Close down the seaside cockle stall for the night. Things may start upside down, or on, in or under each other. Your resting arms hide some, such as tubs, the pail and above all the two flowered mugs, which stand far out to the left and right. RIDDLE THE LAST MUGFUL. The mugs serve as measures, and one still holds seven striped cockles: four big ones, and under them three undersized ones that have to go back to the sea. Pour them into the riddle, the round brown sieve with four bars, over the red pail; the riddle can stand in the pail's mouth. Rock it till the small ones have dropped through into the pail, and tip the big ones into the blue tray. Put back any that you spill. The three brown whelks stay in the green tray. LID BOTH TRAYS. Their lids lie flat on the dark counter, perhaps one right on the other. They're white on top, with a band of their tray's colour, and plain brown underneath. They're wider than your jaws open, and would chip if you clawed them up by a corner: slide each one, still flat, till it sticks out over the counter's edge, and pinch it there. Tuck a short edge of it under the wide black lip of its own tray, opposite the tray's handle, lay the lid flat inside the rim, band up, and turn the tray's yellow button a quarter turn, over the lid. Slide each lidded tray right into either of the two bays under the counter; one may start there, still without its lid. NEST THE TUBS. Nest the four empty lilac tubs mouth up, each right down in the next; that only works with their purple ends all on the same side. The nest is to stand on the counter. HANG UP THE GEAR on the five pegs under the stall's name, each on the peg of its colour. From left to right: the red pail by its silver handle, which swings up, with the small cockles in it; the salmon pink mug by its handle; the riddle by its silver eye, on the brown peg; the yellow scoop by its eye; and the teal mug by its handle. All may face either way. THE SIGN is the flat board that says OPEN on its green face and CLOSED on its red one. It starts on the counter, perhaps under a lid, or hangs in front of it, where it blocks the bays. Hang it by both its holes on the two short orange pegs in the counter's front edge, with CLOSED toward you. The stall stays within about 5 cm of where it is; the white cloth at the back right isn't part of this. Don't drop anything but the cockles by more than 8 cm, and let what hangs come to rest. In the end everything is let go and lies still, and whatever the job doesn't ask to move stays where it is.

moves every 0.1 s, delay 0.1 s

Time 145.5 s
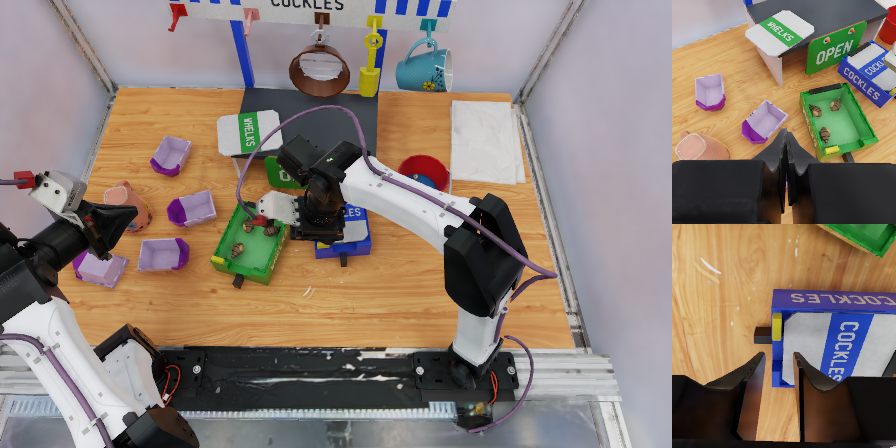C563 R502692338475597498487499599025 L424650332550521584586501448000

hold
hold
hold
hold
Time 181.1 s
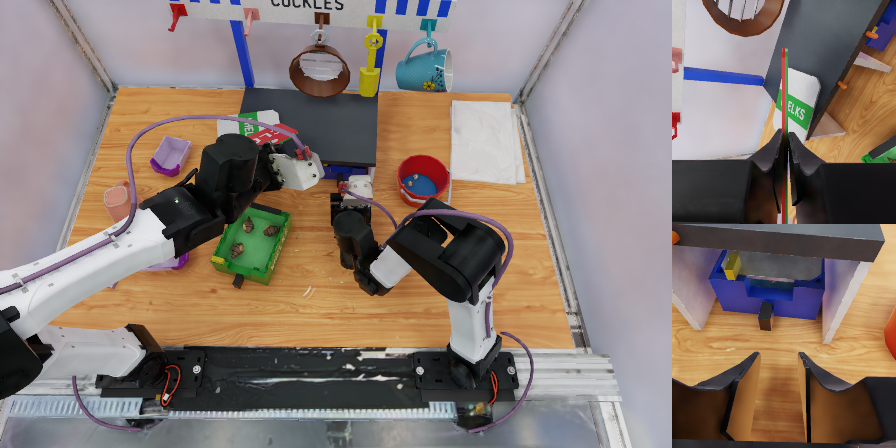C563 R518700370494517598600499506033 L476652365533538586531582452005

R539478451488478494500
R538487447485476492500
R535489445484475494500
R531492442483473495500
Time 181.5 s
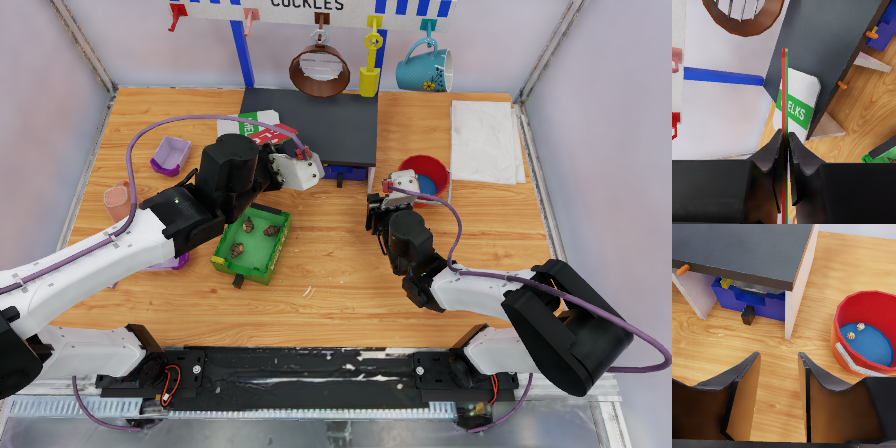C563 R532683360479518596598500521033 L476652365533538586531582452005

R526493440483471496500
R521494439483468497500
R517487440486467499500
R514473442490466503500
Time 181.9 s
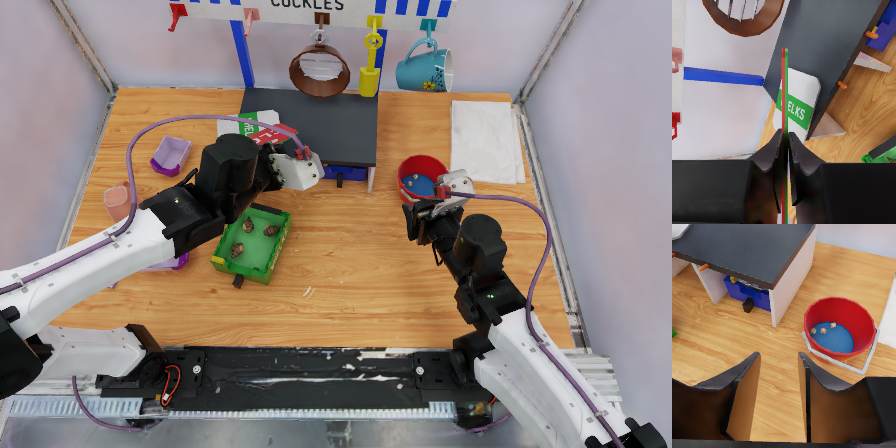C563 R547669348463518591593500537033 L476652365533538586531582452005

R515469446493469504500
R515465450496472505500
R517469464497481503500
R519473478498489501500
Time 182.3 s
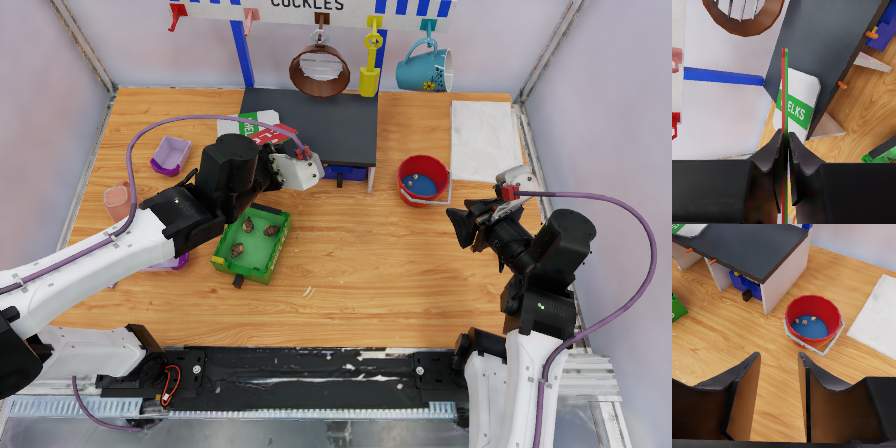C563 R564655339455520587589498546033 L476652365533538586531582452005

R503490485498490502500 L509497506507494501496
R491500488498490504500 L519494512513488502496
R483505488498491504500 L539502516517485506496
R485504490498493504500 L553512519517483510496
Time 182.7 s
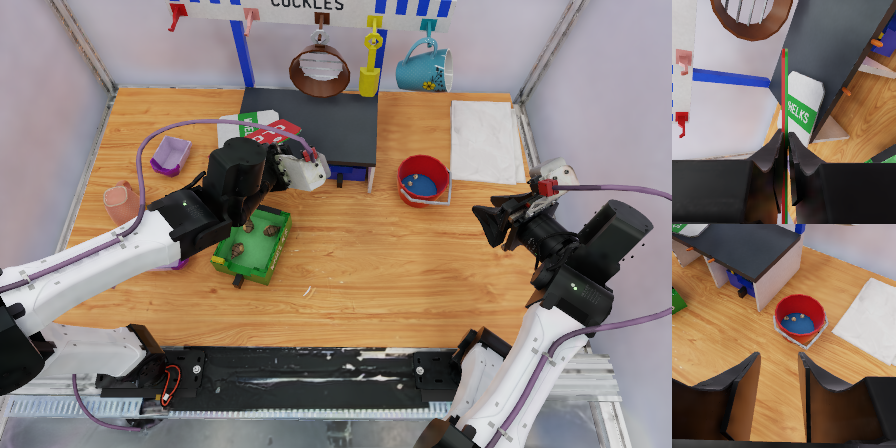C563 R570649336452521585587496550033 L479652366530534589531585457005

R488503492498495504500 L560515519518483512496
R489502493498495504500 L561511518519483512496
R491501494499496503500 L560508517520482511496
R494500496499498502500 L560508516520482512496
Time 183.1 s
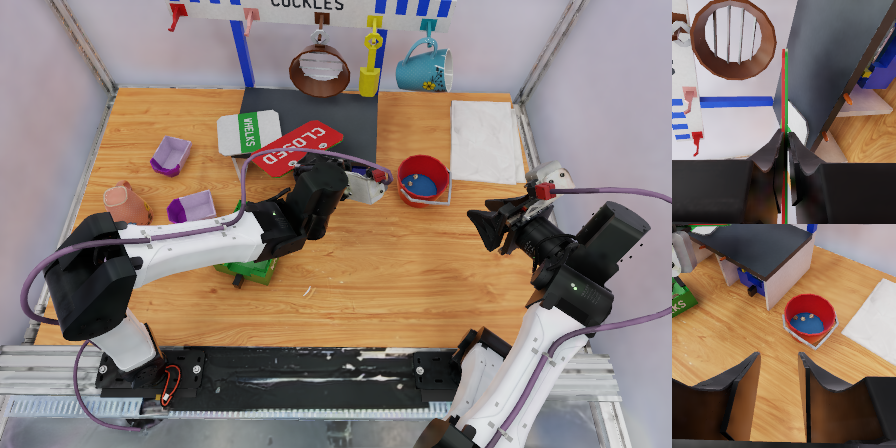C563 R567650335448521583585499553033 L501662370518526595520594471005

R496500498 L560512514519483513496
L560516512517484514496
L556520514515486513496
L554523516513489512496
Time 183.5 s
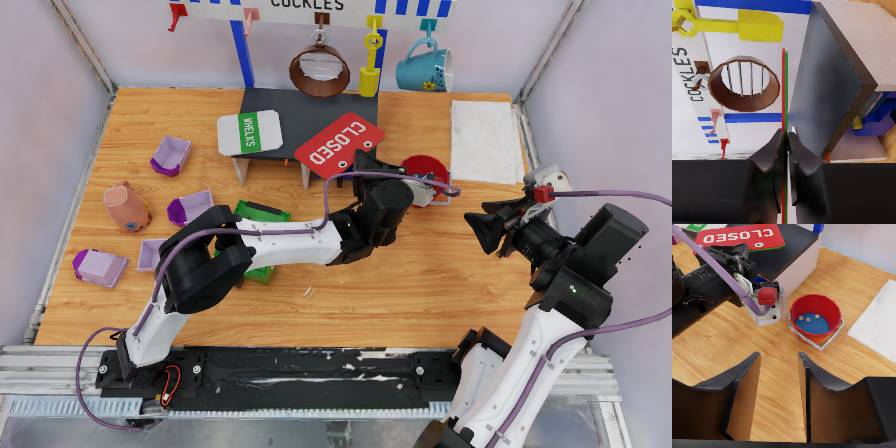C563 R566650334447521582584499554033 L524668375505510599510599490005

R502500501 L533524521508492509496
L516525525504495506496
L501524522501496505496
L497521522501496502496
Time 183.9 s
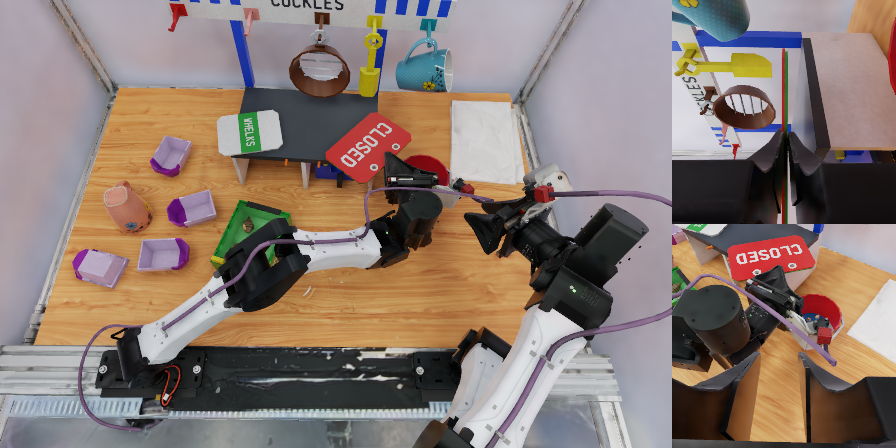C563 R566650334447521582584500554033 L538675380500501600503600499005

L495517518500497501496
L497516511
L499513505
L500511503
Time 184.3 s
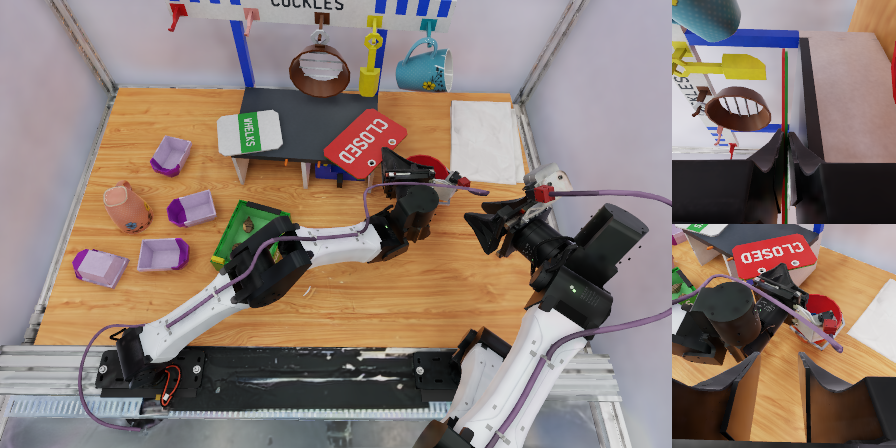C563 R566650334447521582584500554033 L536677385497500600504600500005

L500511503
L500511503
L500511503
L500510503
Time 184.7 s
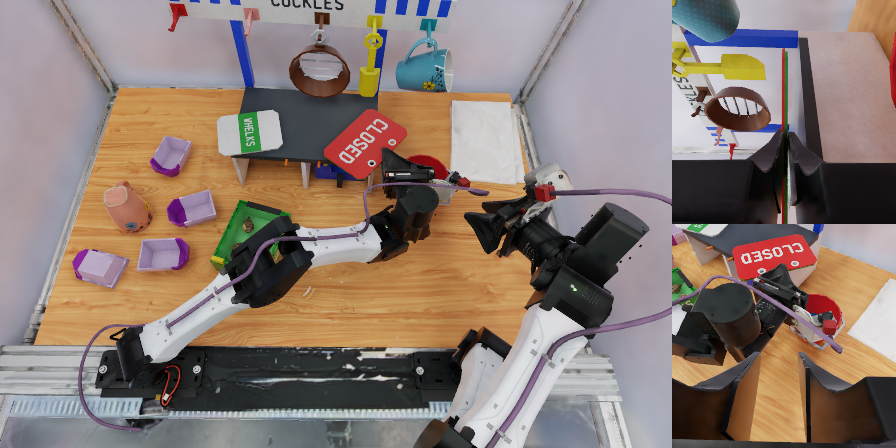C563 R566650334447521582584500554033 L536678385497500600503600500005

L500506502
L499501502
L499497502
L499497501
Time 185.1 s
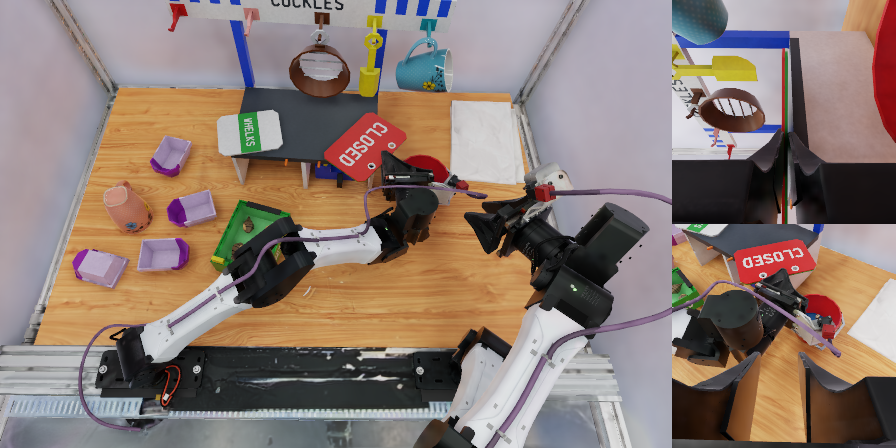C563 R566650334447521582584500554033 L536681385497501600502600499005

L500498500
L500499500
hold
hold
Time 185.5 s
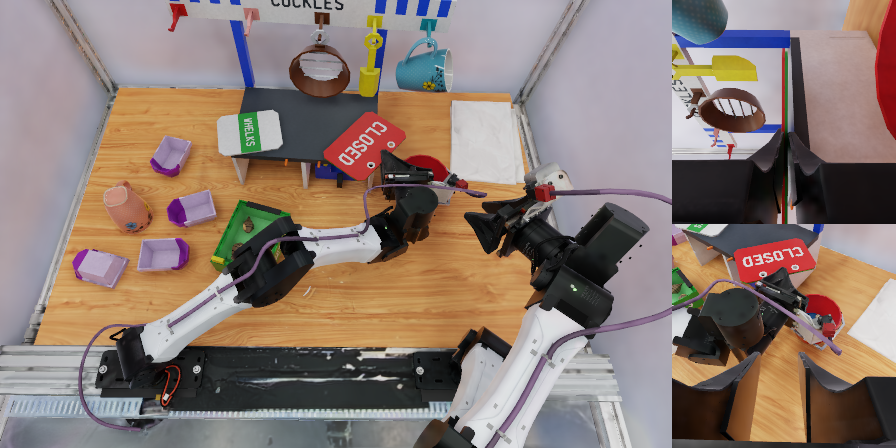C563 R566650334447521582584500554033 L536681385496501600502600499005

L500501499
L500503499
L500503500
L500503499
L500503500500500500518
L500503500500500500518
L500503499500500500516
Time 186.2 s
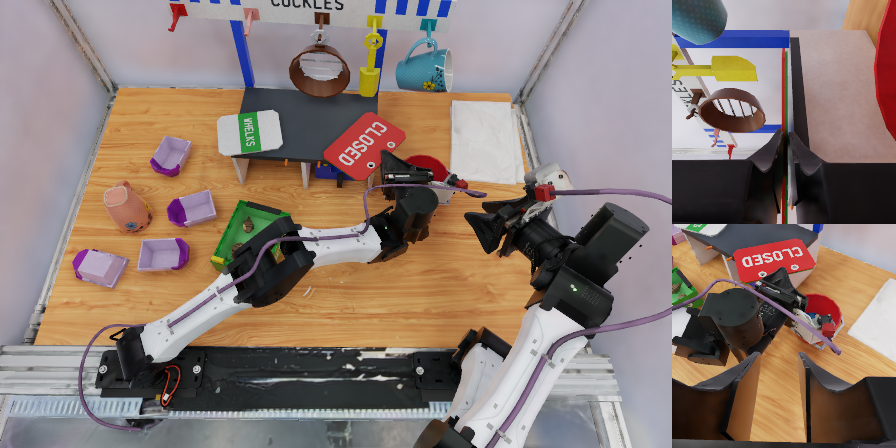C563 R566650334447521582584500554033 L536681385496501600501600499013

L500503499
L500503499
L500503499
L500503500
L500503500
L500503500
L503502487
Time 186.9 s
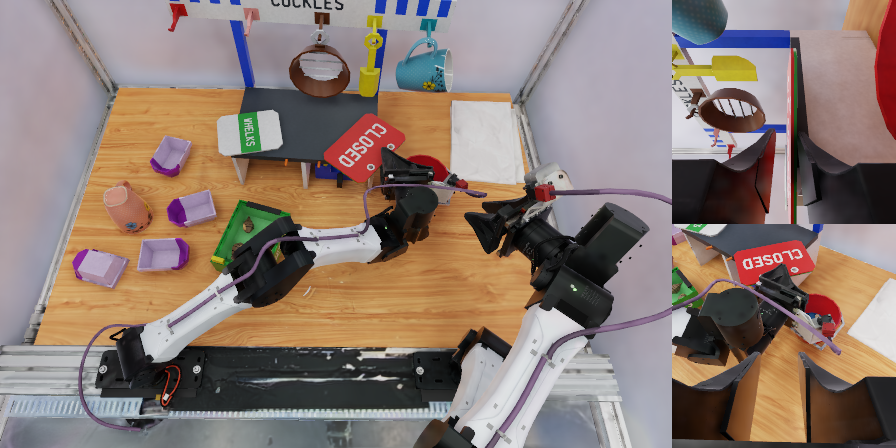C563 R566650334447521582584500554033 L536681385496501600502600499022

L506502474500499500500
L511503467500500498500
L513503464500501497500
L502504462498505488510
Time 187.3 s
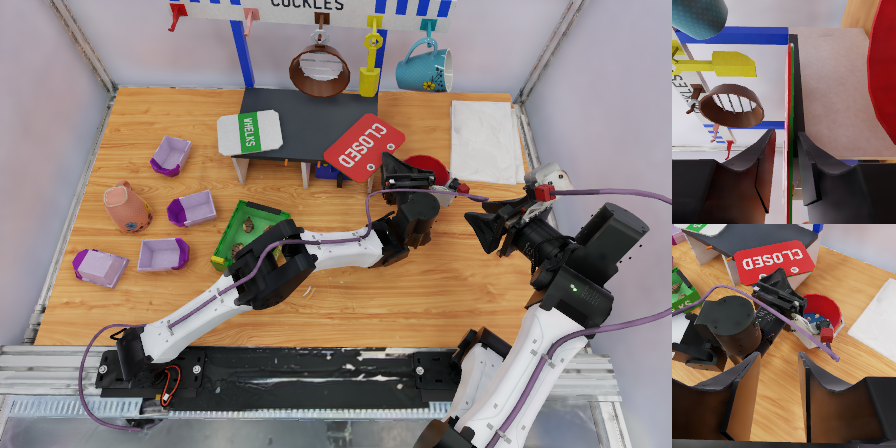C563 R566650334447521582584500554033 L538681381496501600503600499022

L487508465495508481510
L465508461490509473508
L457490457488510463500
L453480451485509457500
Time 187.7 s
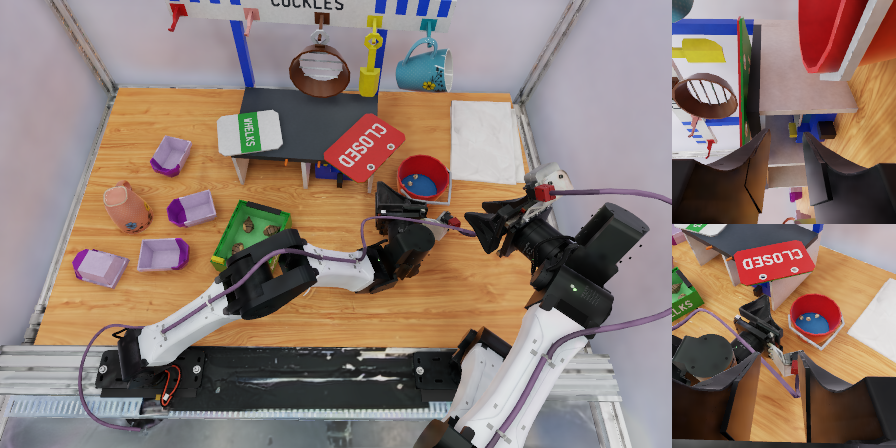C563 R566650334447521582584500554033 L532693369503509600508599490031

L452483447482508456500
L453496442478506460500
L449510441475504464500
L444516441472499468500
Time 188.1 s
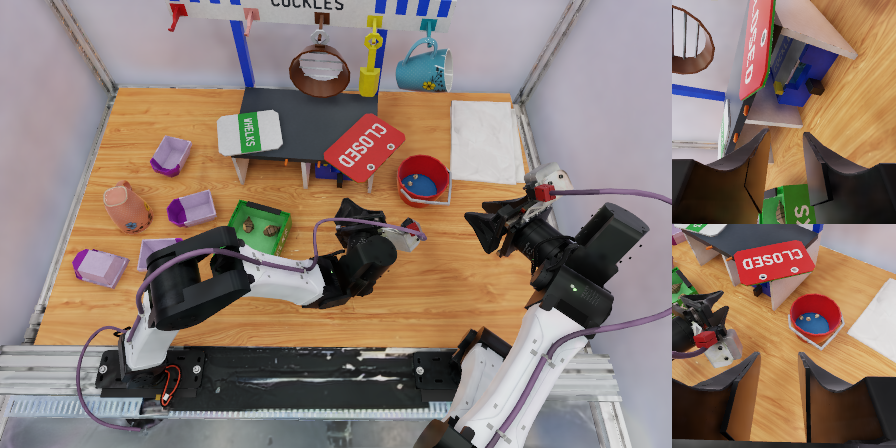C563 R566650334447521582584500554033 L515687354516521597542587474031

L439518441470496470500
L436516440469492472500
L433517439469489474500
L431519440469484477500
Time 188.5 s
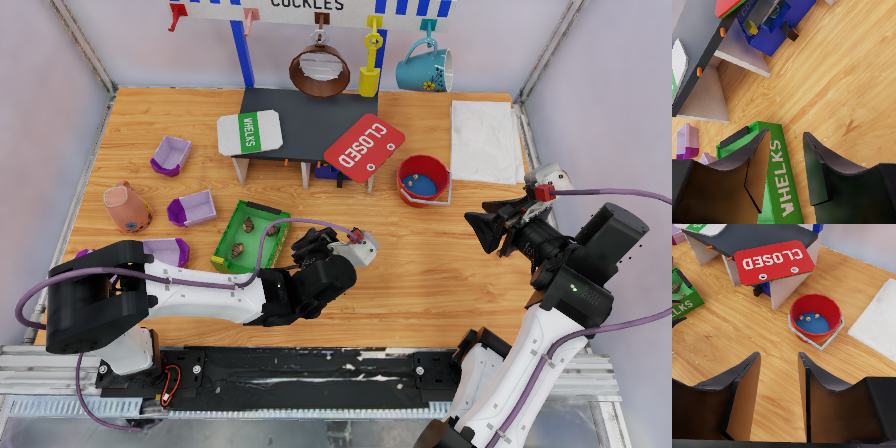C563 R566650334447521582584500554033 L498689337523538589566561457031

L429521441469481480500
L428524445469480483500
L426526448469481484500
L426530459472483486500
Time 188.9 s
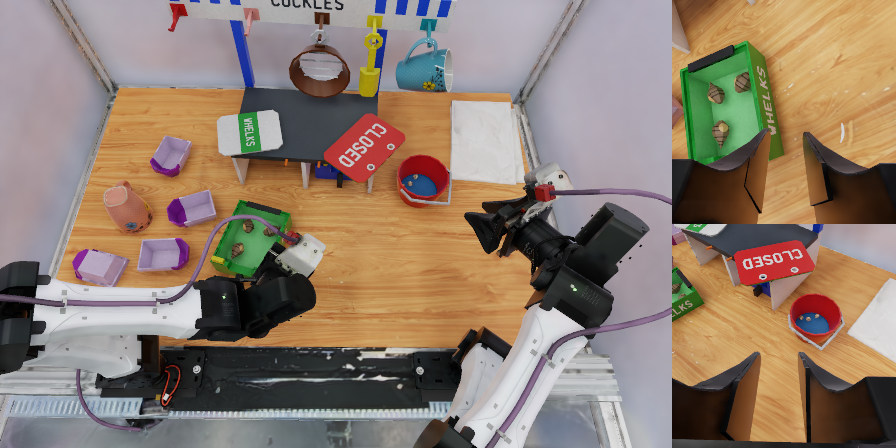C563 R566650334447521582584500554033 L482690322524555580584529455031

L427533468474485487500
L438535485480488489500
L448535499485489490500
L465534507491492497500
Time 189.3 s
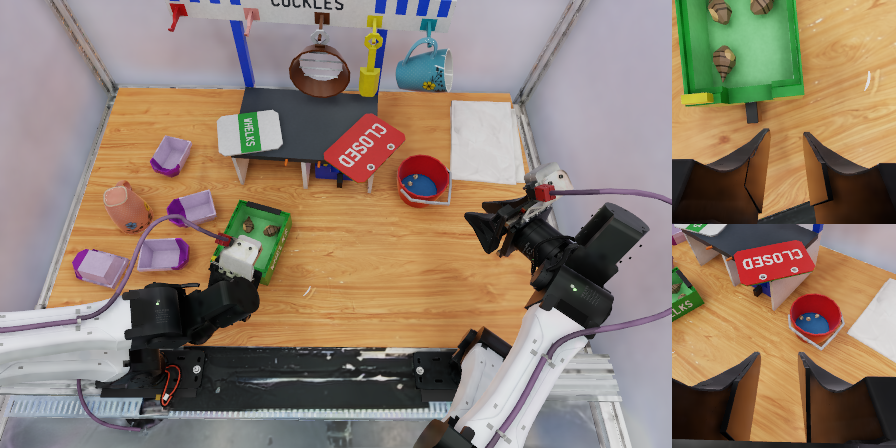C563 R566650334447521582584500554033 L463696315525566571594502465031

L478533510494495502500
L493522507497500504500
L497515503499502503500
L500506500500503502500
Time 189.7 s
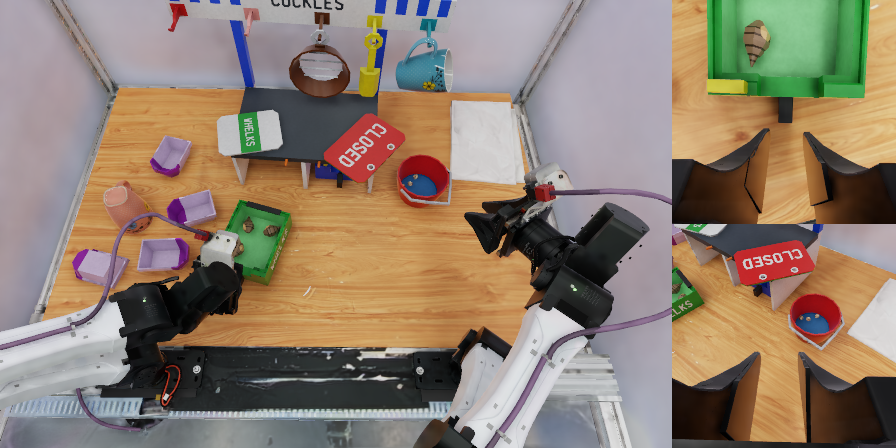C563 R566650334447521582584500554033 L456704317520571568596499473031

L499503499
L497503499
L496503499
L496504499
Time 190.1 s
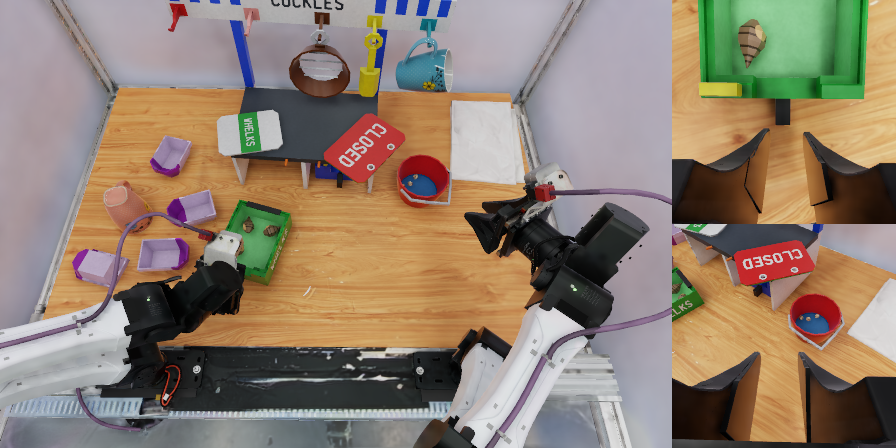C563 R566650334447521582584500554033 L456705318521571567596499472031

L496503499
L497502499
hold
hold
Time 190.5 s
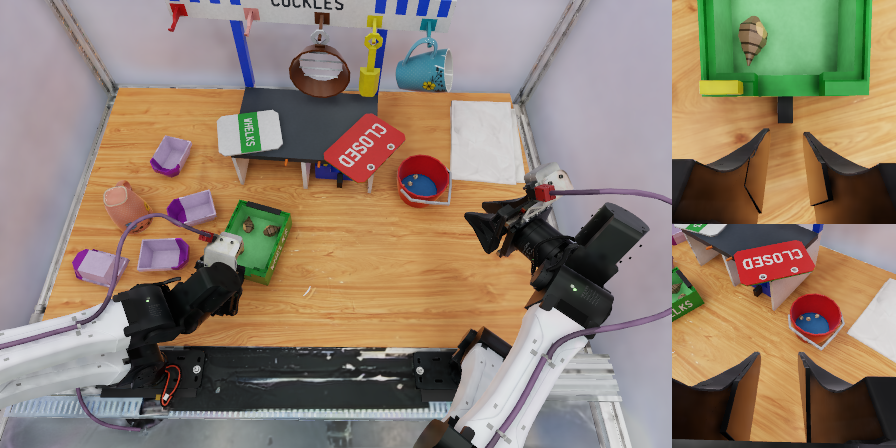C563 R566650334447521582584500554033 L456706317520571567596500471031

hold
hold
L506503507501500498500
L512505514503501496500
L513510518503501496500
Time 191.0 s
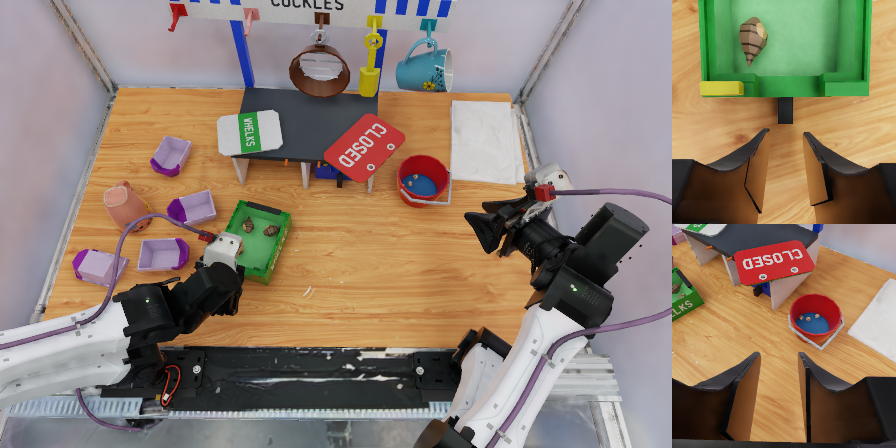C563 R566650334447521582584500554033 L456706318521570568596500471031

L512512518502501497500
L508511514501501499500
L505509510500501500500
L506503507
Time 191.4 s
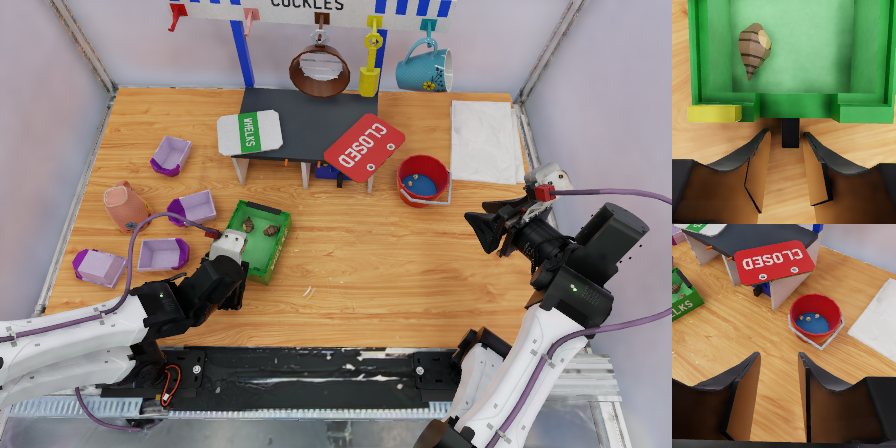C563 R566650334447521582584500554033 L456712322518572567596501472031

L505501504
L504501501
L503501501
L502501500
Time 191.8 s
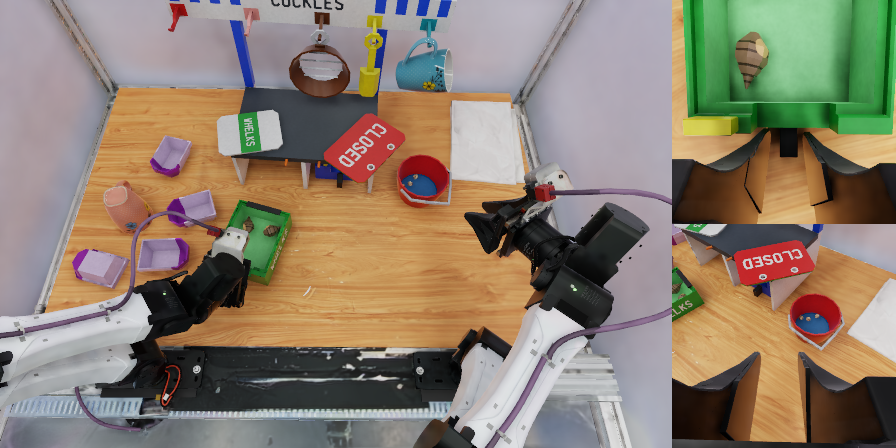C563 R566650334447521582584500554033 L457712323519571568596501472031

L502501500
L501501500500500499468
L501501500500500499468
L500501500500500500479
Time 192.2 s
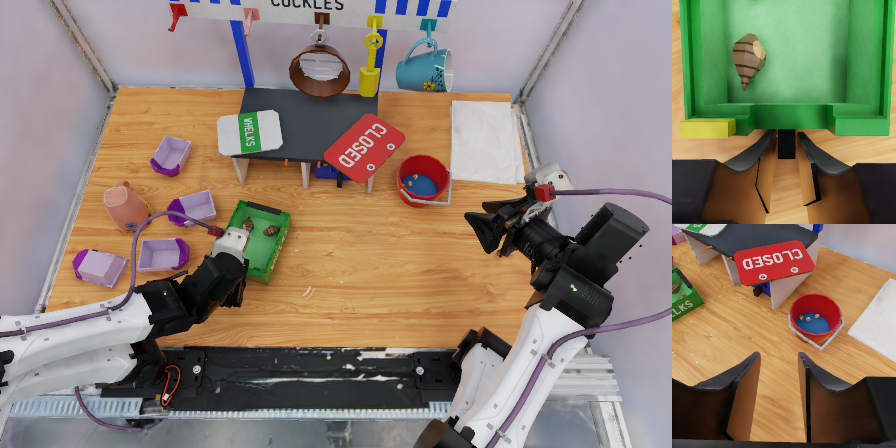C563 R566650334447521582584500554033 L457712323520571568596500471017

L500500500500500500487
L500500500500500500487
L500500500500500500487
L506499510501495499490
L513497520502491498490
L518496528502488498490
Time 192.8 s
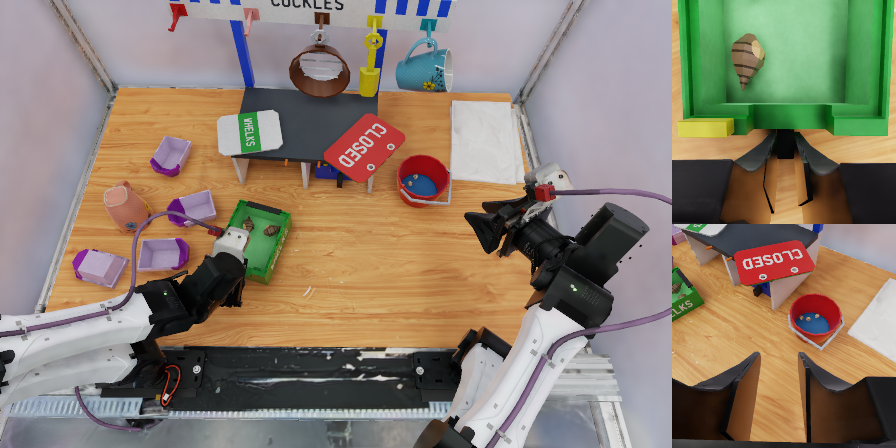C563 R566650334447521582584500554033 L458712324520570568596500472014

L519495531501485498490
L517496531501485498490
L514499528500486499490
L515498532500488500490
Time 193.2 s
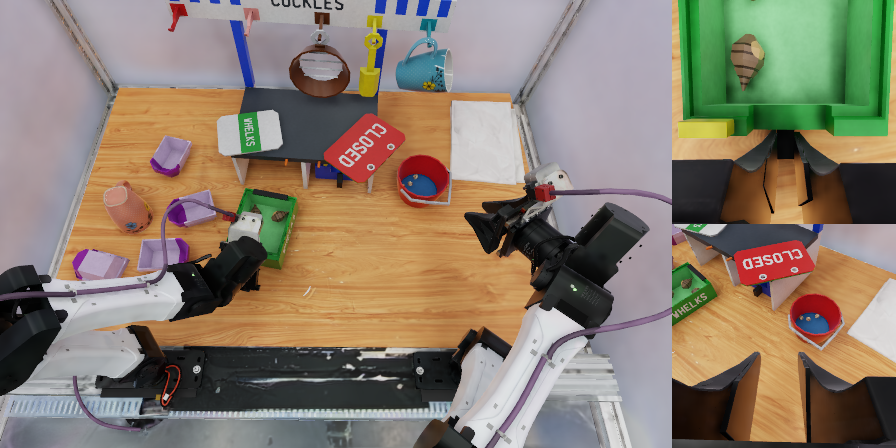C563 R566650334447521582584500554033 L464712332513570570598500481014

L515498535500490500490
L510498527500493500490
L505499525500495500490
L502499523500497500490
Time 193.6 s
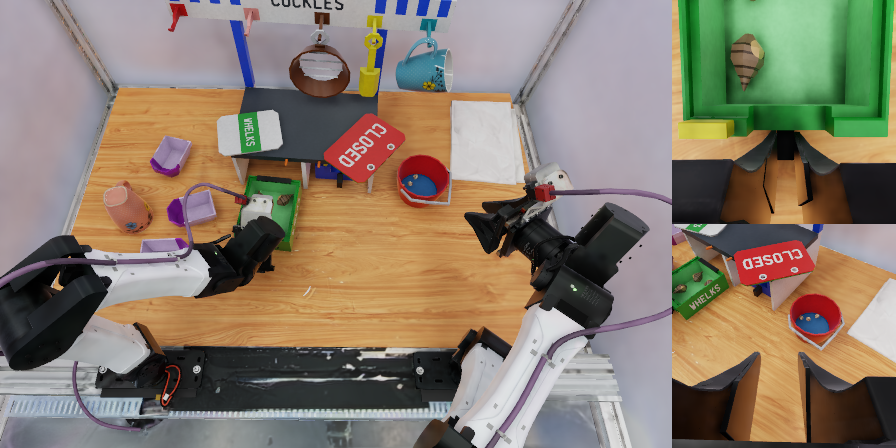C563 R566650334447521582584500554033 L469712341508570571599500489014

L501499525
L501499523
L501499518
L502499515
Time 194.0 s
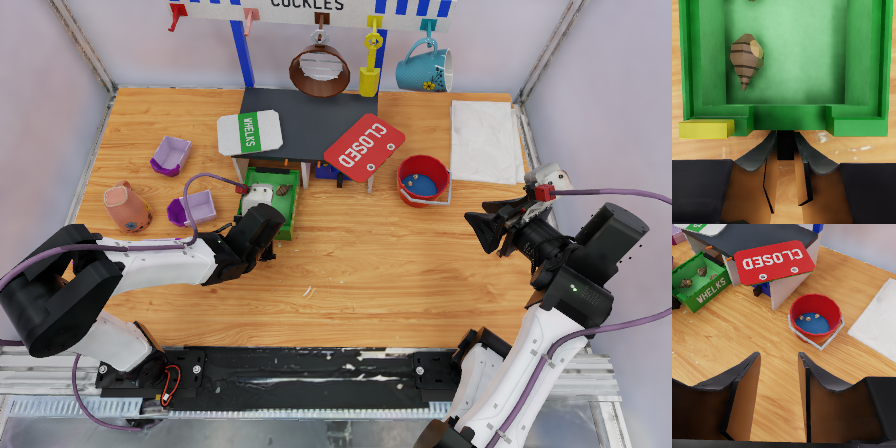C563 R566650334447521582584500554033 L468712348506570571600500492014

L502499513
L502499513499499500490
L502499513
L502499513
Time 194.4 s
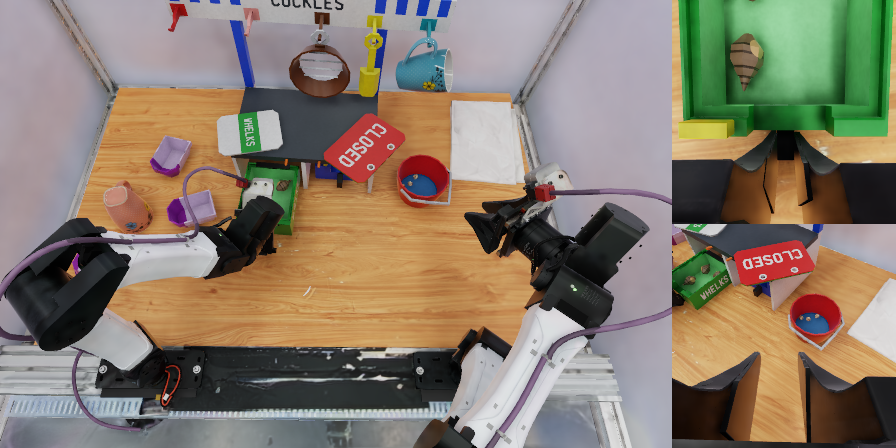C563 R566650334447521582584500554033 L468712351506570571600500492014

L501499510
L501499507
L501499504
L502499504
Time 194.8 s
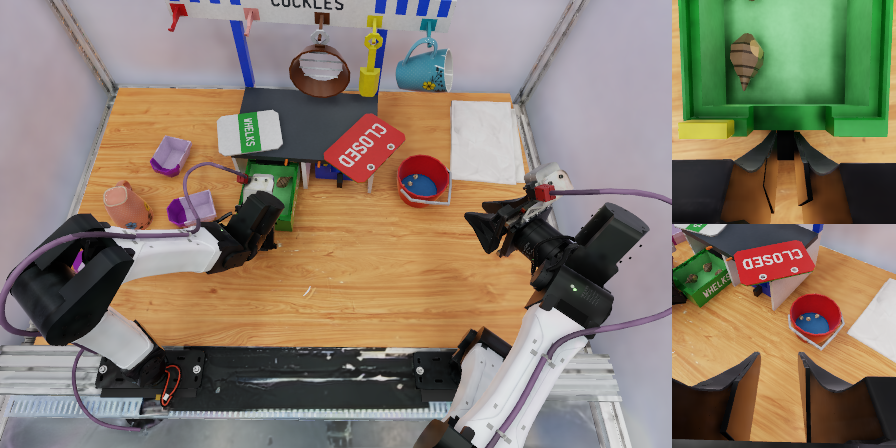C563 R566650334447521582584500554033 L468712353506570571600500492014

L502499504
L502499504
L501499503
hold
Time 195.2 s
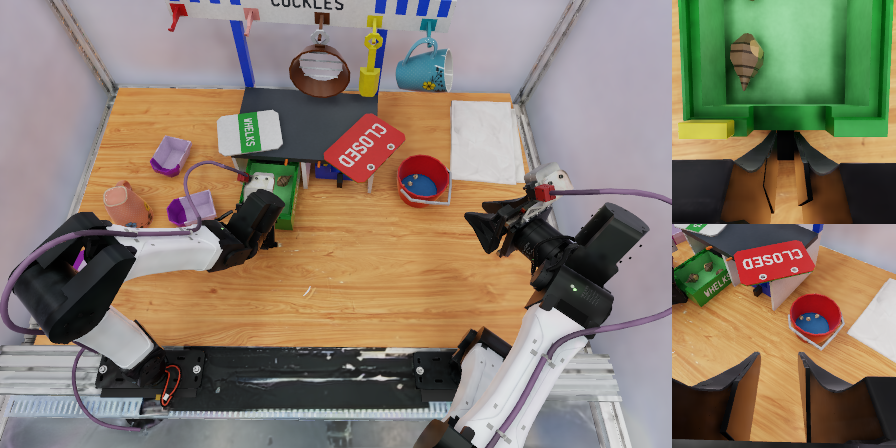C563 R566650334447521582584500554033 L469712354506570571600500493014

hold
hold
L500499500499499500517
L500499500499499500517
L500500499500499500516
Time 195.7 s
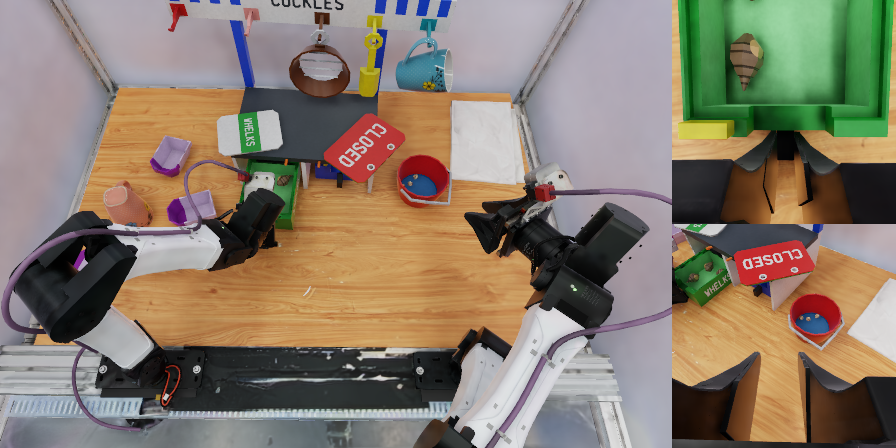C563 R566650334447521582584500554033 L469712354505571571600500493021

hold
hold
hold
hold
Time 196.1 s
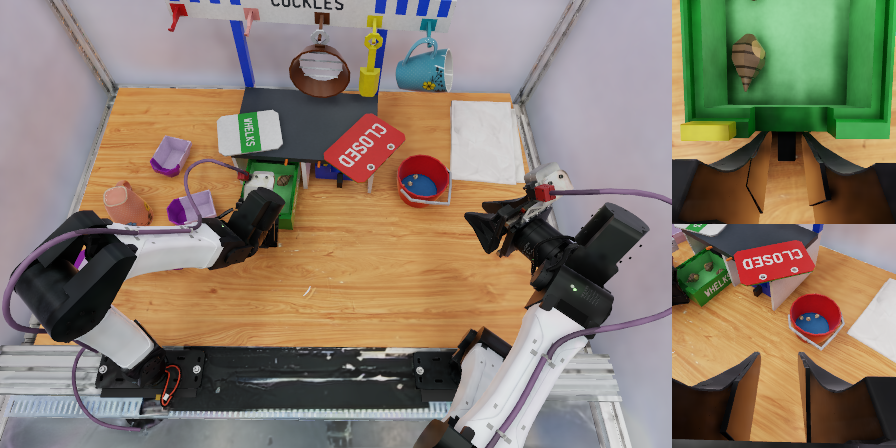C563 R566650334447521582584500554033 L468712354505571570600500493029

hold
hold
L496495491499500502500
L493490483497499504500
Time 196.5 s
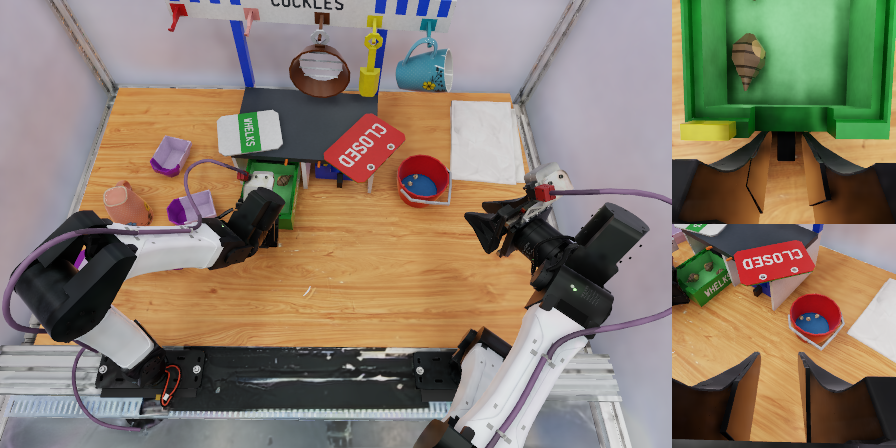C563 R566650334447521582584500554033 L468712354505571570600499494029

L493481477498500504500
L493473475499500503500
L498470480500501499500
L502473483500502497500
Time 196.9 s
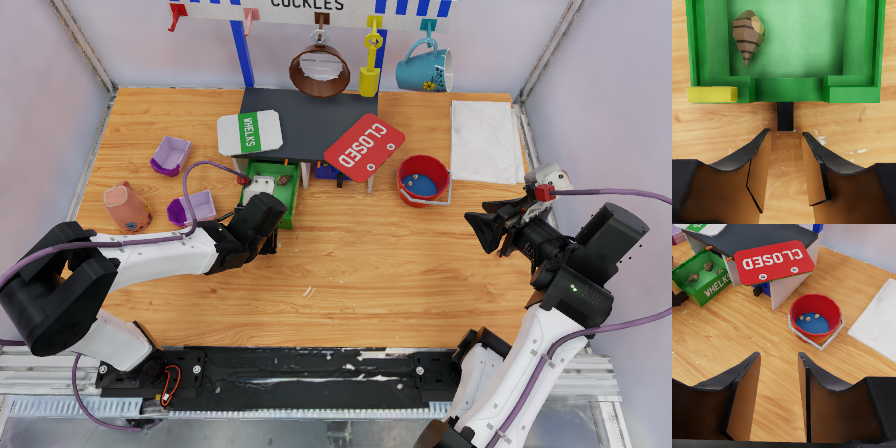C563 R566650334447521582584500554033 L468708348504573568600501492029

L499475489496506489500
L496472492492510480500
L488463500491513468500
L478458505490516461500
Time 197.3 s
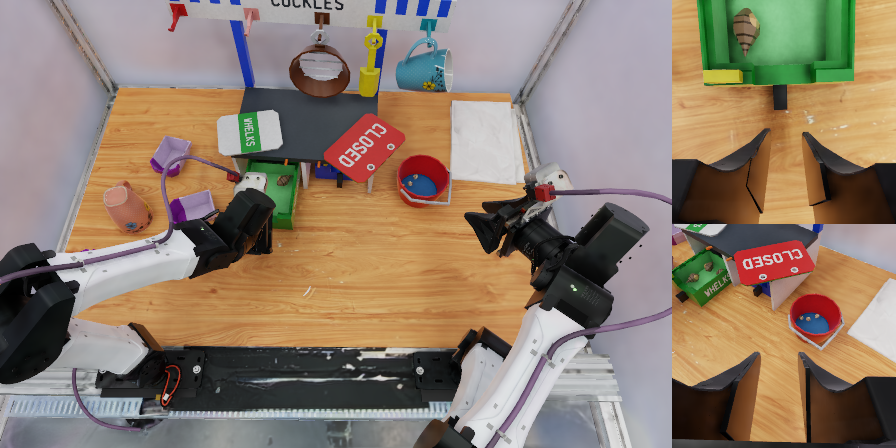C563 R566650334447521582584500554033 L467700346515573566599489490029

L475460512491517459500
L477463516492520457500
L480469523493520457500
L482467531495519456500
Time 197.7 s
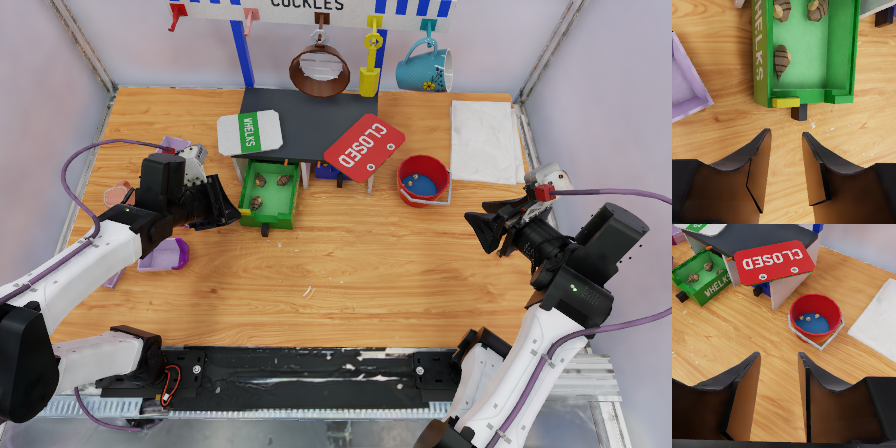C563 R566650334447521582584500554033 L452691354541568561588452494030

L483468540497518455500
L482469544498516455500
L480469548500515454500
L478468550501514454500
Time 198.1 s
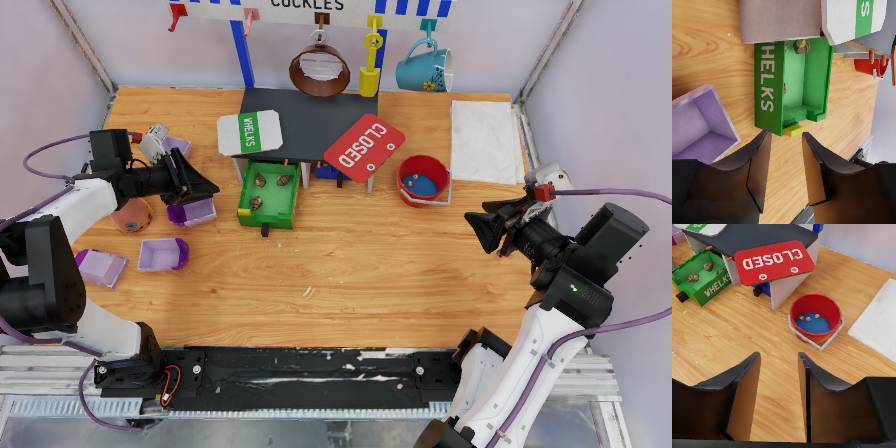C563 R566650334447521582584500554033 L441689368568553552562421500030

L476464553503513456500
L474461555505512458500
L489462542505511465500
L504464529504511470500
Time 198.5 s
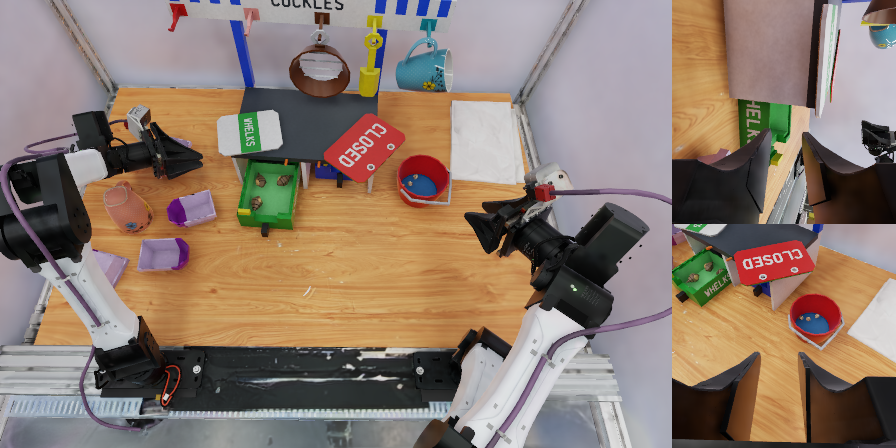C563 R566650334447521582584500554033 L432687387584524548527404502030

L518475513501510480500
L525486506499508488500
L523493499499508493500
L515496495499506496500
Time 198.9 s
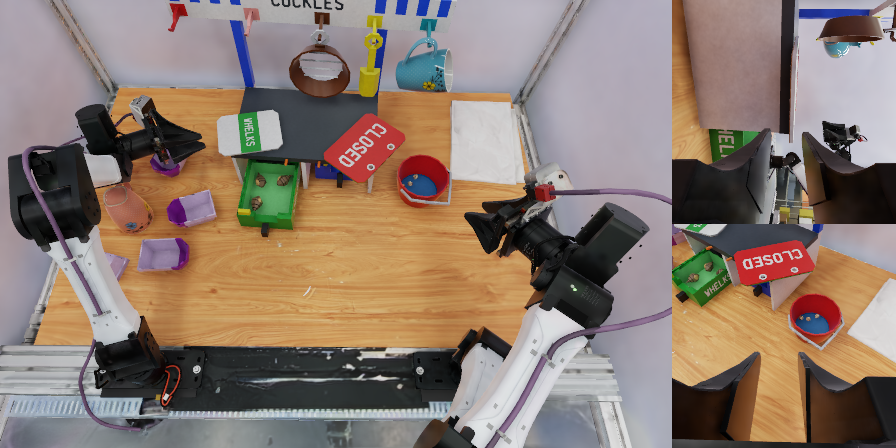C563 R566650334447521582584500554033 L435683395589507546507400503030

L504496494501504498500
L498497494502503499500
L498499494502503500500
L498500494502503500500
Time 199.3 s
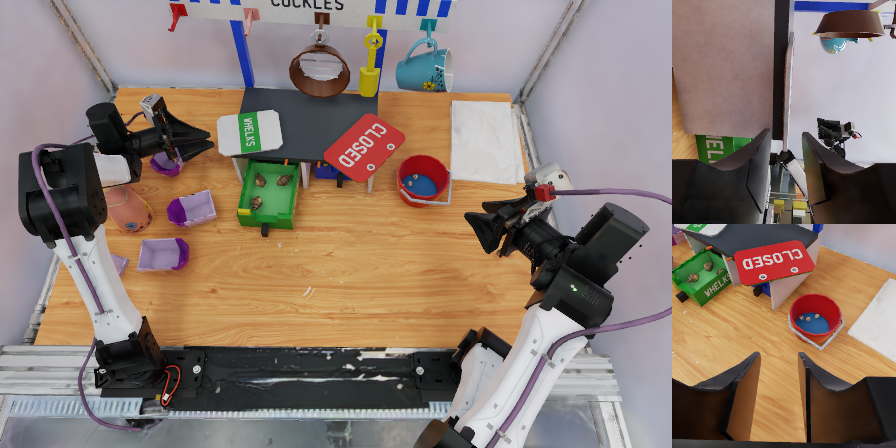C563 R566650334447521582584500554033 L438682395590506543505400504030

L498500494
L498500495
L498501497
hold
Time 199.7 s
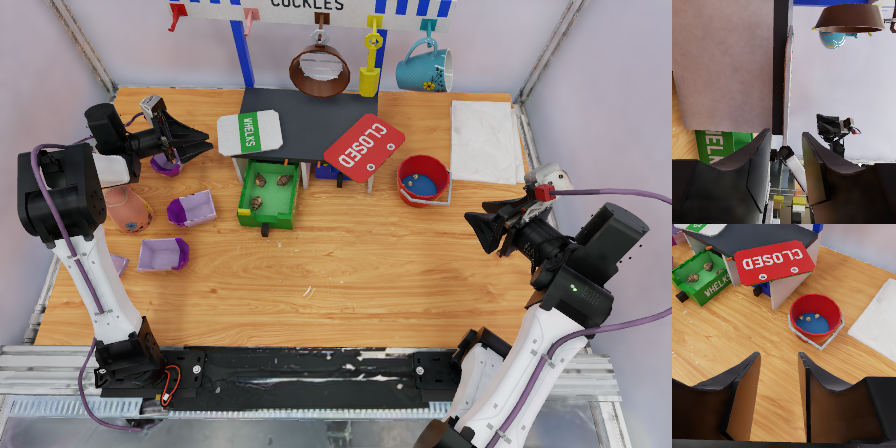C563 R566650334447521582584500554033 L438682394591505542504400503030

hold
hold
hold
hold
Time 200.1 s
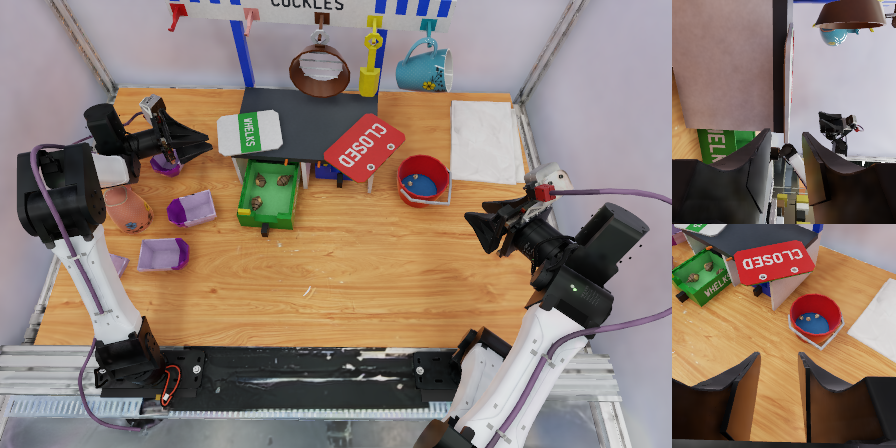C563 R566650334447521582584500554033 L438682394591505541505400501030

L507499506499499500500
L514499510500498500500
L520499513
L524500515
L524500513499499499500
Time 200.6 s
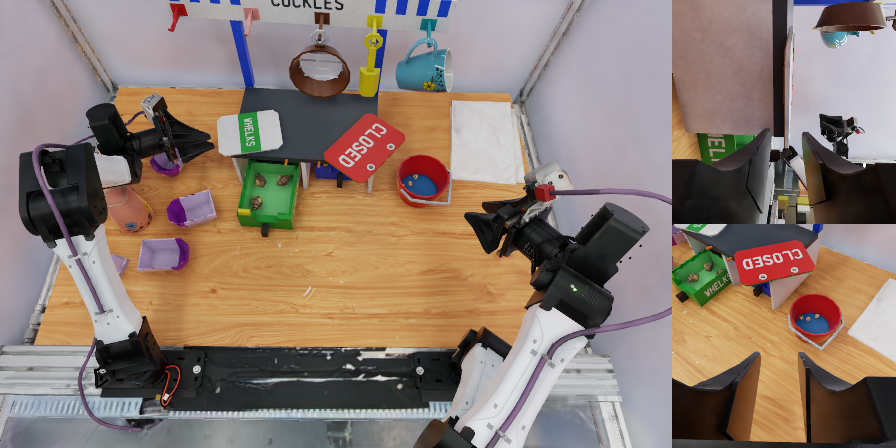C563 R566650334447521582584500554033 L440683395591505542505400501030

L519498512
L511496511
L506494511
L503494510
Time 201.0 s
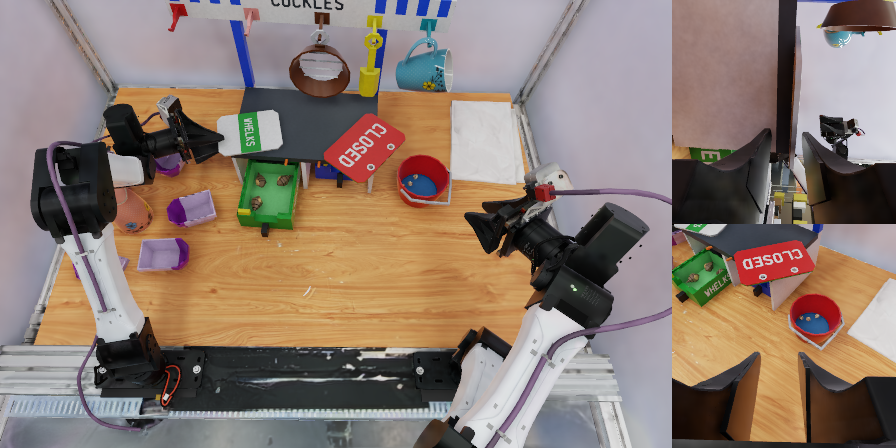C563 R566650334447521582584500554033 L446684395592505540505400503030

L502495509
L502495509
L503495509
L502495507501499500470
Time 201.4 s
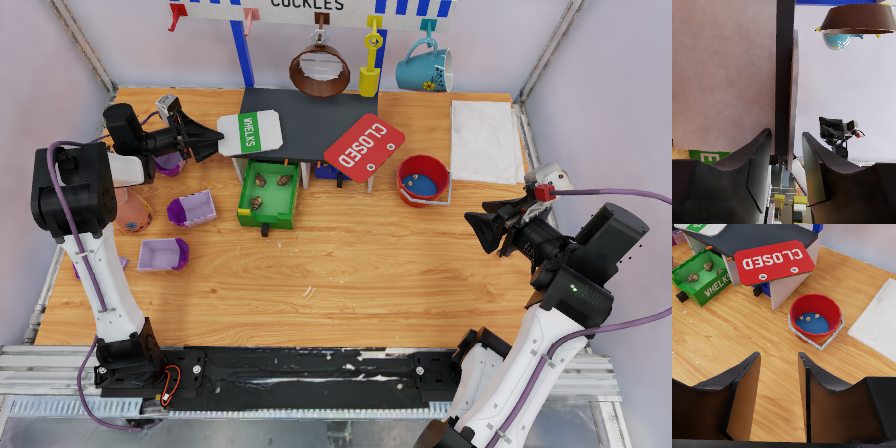C563 R566650334447521582584500554033 L445684396591505541504400503030

L502497505501499500470
L501499502500500500481
L501503500499500500495
L501503499
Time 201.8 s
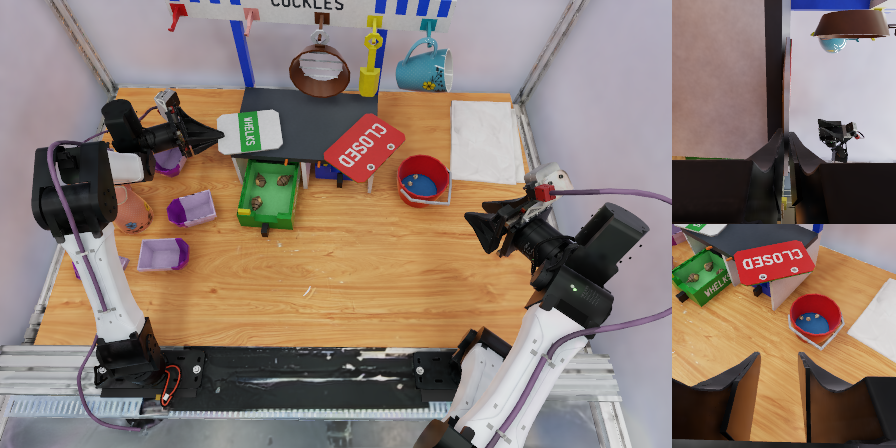C563 R566650334447521582584500554033 L445682398591504542504400501005

L501503499
L495493501498498501496
L489483502498496501496
L492472495498484502496
L496462488498473503496
L500460473497459504496
